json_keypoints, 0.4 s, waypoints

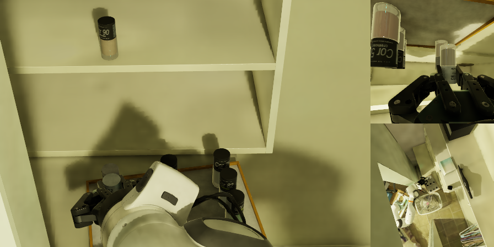R 690 -260 893, 83 -36 -42, 39 92 -2, 27. Camera 169 65 1504, 57 -52 -63, -68 -74 -1
{"arm": {"points": [590.1, -217.1, 943.3, 680.7, -281.9, 893.0, 698.9, -239.0, 892.1]}}

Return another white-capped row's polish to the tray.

{"arm": {"points": [589.9, -215.4, 936.5, 685.6, -267.9, 885.6, 693.8, -249.2, 885.7]}}
